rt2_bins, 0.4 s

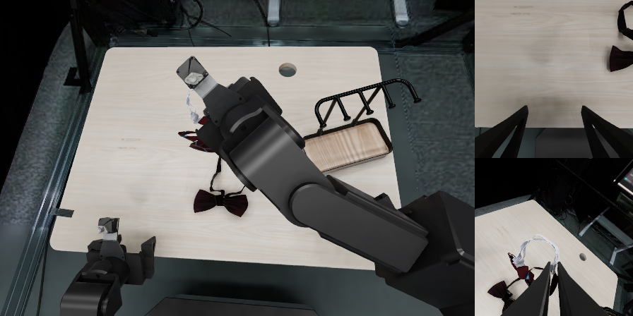R 517 6 294, 74 43 -51, 63 -71 32, 9. L 324 200 44, 64 1 -76, 2 -100 0, 73. Camera 268 -65 666, 38 9 -92, 8 -99 -7

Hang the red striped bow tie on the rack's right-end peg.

0 123 90 125 127 116 130 255 128 128 128 128 128 128 68
